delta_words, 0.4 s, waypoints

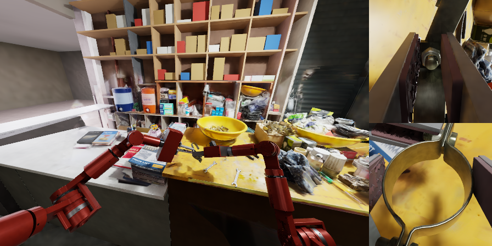R 72 365 516, -70 46 54, 71 40 57, 50. L 38 368 552, 84 43 32, 39 -90 18, 12. Base. Camera 458, 0 35 94, 100 0 0

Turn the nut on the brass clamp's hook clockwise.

R left 3 up 4 near 1 tipaway 0 close 41 L right 1 up 3 tipaway 25 cw 13 tipleft 10 close 12 B500500500
